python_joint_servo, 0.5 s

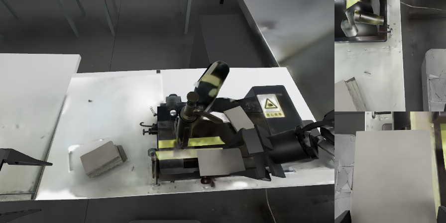R joints -6 -56 32 111 -9 -20 63, 399 -169 197, -6 67 -74, 100 4 -4, 62. L joints -28 54 4 -118 14 6 65, 342 241 242, 6 -80 -59, -100 -4 -5, 80. Camera 320 -10 587, 48 -1 -88, -1 -100 1
right.servo_j([-0.100, -0.983, 0.557, 1.944, -0.156, -0.346, 1.093])
right.gripper.move(0.062)
left.servo_j([-0.489, 0.942, 0.075, -2.068, 0.243, 0.101, 1.142])
left.gripper.move(0.080)

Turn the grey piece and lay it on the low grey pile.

right.servo_j([-0.154, -0.918, 0.576, 1.872, -0.107, -0.343, 1.133])
right.gripper.move(0.058)
left.servo_j([-0.491, 0.943, 0.073, -2.067, 0.244, 0.099, 1.142])
left.gripper.move(0.081)
